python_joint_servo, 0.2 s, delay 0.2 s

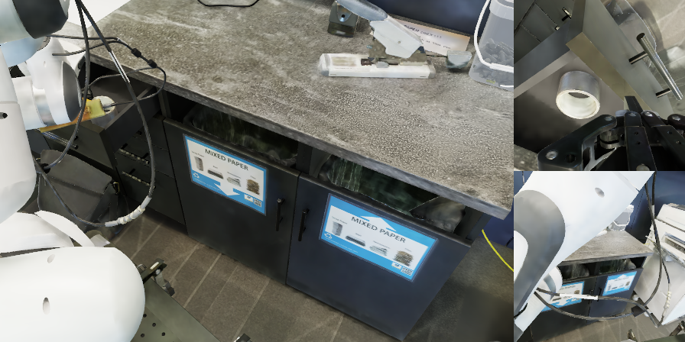R joints 57 41 4 -116 -1 184 -7, 326 617 -3, 18 42 -89, -92 39 0, 0. Camera 50 -275 726, 47 44 -76, 68 -73 0
arm.servo_j([0.998, 0.707, 0.071, -2.026, -0.024, 3.214, -0.119])
arm.gripper.move(0.000)

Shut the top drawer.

arm.servo_j([0.991, 0.687, 0.081, -2.191, -0.045, 3.333, -0.143])
